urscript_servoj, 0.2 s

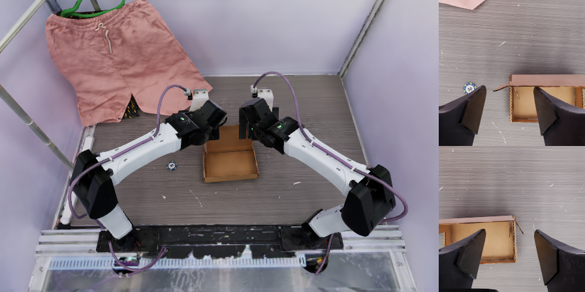R joints 37 82 67 -34 26 26, 327 -129 185, 74 2 -67, 2 -100 0, 69. L joints -49 96 82 -43 -36 -42, 325 59 183, 73 6 -68, 7 -100 -1, 69. Camera -170 -9 944, 50 0 -87, -1 -100 -1
servoj([0.6502, 1.4267, 1.1682, -0.5848, 0.4537, 0.4606]) # right
rq_move(59) # right
servoj([-0.8488, 1.6753, 1.4312, -0.7544, -0.6293, -0.7250]) # left
rq_move(59) # left

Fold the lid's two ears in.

servoj([0.6522, 1.4323, 1.1655, -0.5920, 0.4698, 0.4638]) # right
rq_move(57) # right
servoj([-0.8511, 1.6726, 1.4254, -0.7601, -0.6375, -0.7210]) # left
rq_move(57) # left
